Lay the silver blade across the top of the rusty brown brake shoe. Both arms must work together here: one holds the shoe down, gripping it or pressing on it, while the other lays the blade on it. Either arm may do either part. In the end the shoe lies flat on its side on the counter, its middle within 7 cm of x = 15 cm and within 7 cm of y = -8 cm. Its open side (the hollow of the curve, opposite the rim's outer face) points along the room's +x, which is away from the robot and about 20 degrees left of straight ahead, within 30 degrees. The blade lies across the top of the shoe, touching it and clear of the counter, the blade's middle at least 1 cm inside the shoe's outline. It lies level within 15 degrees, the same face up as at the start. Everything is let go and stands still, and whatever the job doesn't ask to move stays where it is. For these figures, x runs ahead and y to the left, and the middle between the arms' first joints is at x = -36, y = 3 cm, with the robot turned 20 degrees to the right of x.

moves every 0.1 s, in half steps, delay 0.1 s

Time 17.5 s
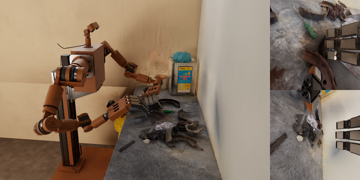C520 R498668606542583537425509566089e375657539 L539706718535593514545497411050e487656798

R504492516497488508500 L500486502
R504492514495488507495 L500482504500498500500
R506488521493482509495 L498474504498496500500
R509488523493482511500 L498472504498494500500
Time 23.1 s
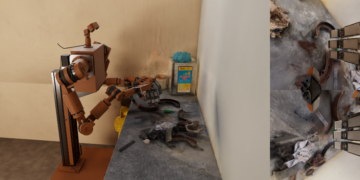C520 R514680673505598481400505499075e420682589 L528694741507599512600493501067e413679811

R499510524494496499500 L495498507498492500500
R499510524494496499500 L495498507498490500500
R499512524 L495500507498490500500
R499512524496498498500 L496500504496492502500
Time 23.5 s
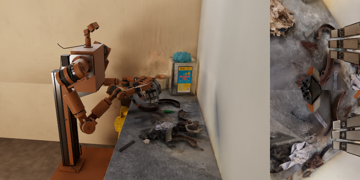C520 R515682679506597478400505497073e421681593 L527694743506599511599494508067e409678809

R499510522494496497500 L496498504498492502500
R498510520 L497498506498492500500
R500508518 L496498504498492500500
R500508516496498498500 L496498502498494500500
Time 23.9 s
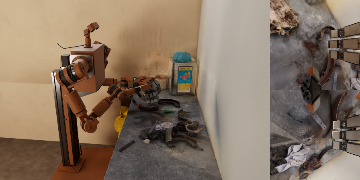C520 R515685683507597475400506495073e422681596 L527694744504599510599494514067e405678806

R500508516 L496498502498494500500
R500506514 L496498502
R497506512496498500500 L498498504498496500500
R499504510 L498500502498496500500
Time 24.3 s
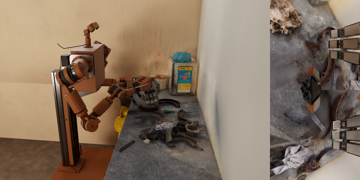C520 R515686687508596474400506494073e423681599 L526694745503600509598495518067e402677804

R499504510 L498498502498496500500
R499504508498498498500 L498498502500496500500
R499504508 L498498500500496500500
R499504506 L498498500
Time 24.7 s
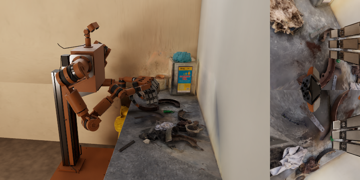C520 R515687689508596472400506493073e423681601 L526694746503600509597495522067e400677802

R499502506 L498498502498498500500
R499502506498500498500
hold
R500502502 L498500500500498500505
